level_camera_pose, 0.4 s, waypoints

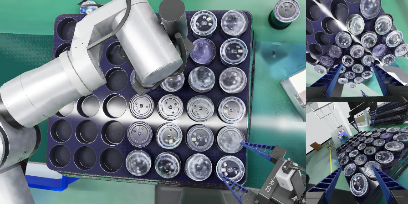R 83 689 -91, -83 32 46, 56 39 73, 96. L -72 666 117, -1 100 2, 75 -1 66, 92. Camera 901, -16 98 7, 99 16 0
R521672227417532546556539573096 L482667279499600502575499566092

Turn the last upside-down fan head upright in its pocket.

L482665279499600503575499566093
